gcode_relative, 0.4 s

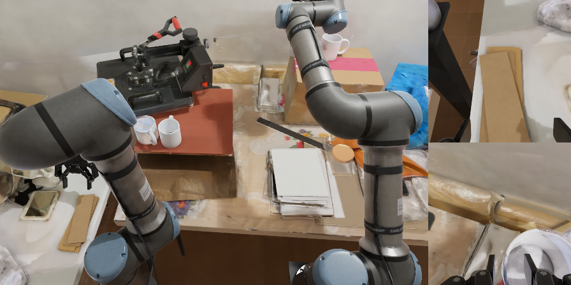R 898 -259 345, 41 16 -90, 34 -94 -2, 34. L 265 541 75, -65 0 -76, 0 100 0, 87. Camera -202 1 968, 63 5 -78, 7 -100 0

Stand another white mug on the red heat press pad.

T1 G91 G1 X0.2 Y-0.4 Z0.1 A0.0 B0.0 C0.0 S34.3
